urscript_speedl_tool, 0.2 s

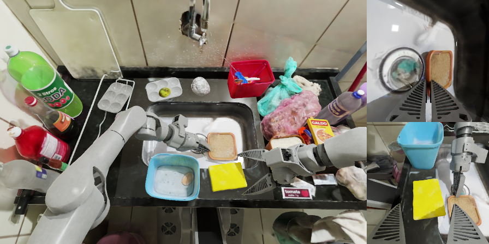R 200 677 133, -58 81 -2, -1 2 100, 119. L 102 835 272, 68 73 -1, 73 -68 -1, 9. Camera 735, 0 90 44, 100 1 0

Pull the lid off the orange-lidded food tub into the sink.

speedl(in_tool([-0.001, 0.009, 0.002, 0.22, -0.09, -0.31]), a=5) # right
rq_move(0) # right
speedl(in_tool([0.000, -0.007, -0.006, 0.03, 0.00, 0.02]), a=5) # left
rq_move(255) # left
